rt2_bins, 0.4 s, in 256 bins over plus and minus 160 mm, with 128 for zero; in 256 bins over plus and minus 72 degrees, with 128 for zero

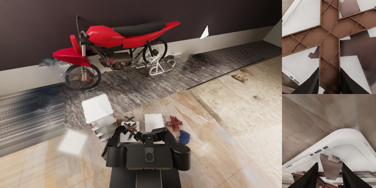R 337 90 30, 34 27 -90, -75 66 -8, 41. L 398 222 49, 25 -23 -94, -74 -68 -3, 32. Camera -123 65 1420, 64 -2 -77, -1 -100 2

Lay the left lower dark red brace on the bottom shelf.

0 128 128 128 128 128 128 148 129 128 129 128 128 128 255
